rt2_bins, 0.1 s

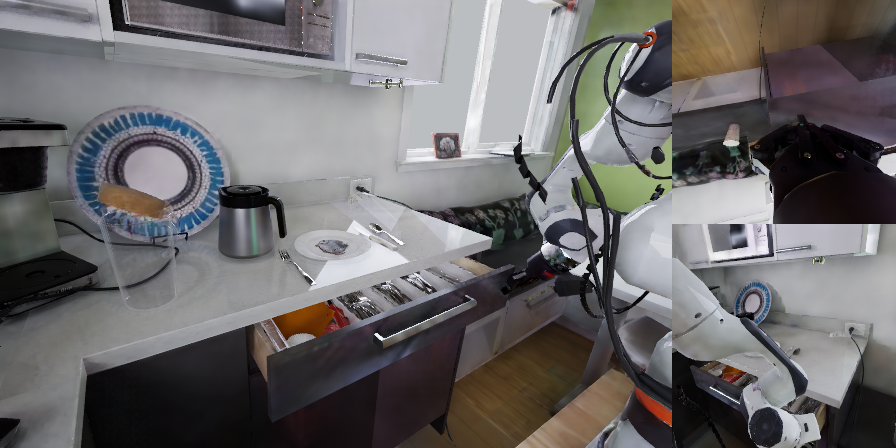R 455 -367 -107, 55 13 -83, 3 98 17, 0. Camera -35 529 382, 82 -48 -32, -49 -87 4

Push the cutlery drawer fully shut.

0 134 129 127 128 126 128 255
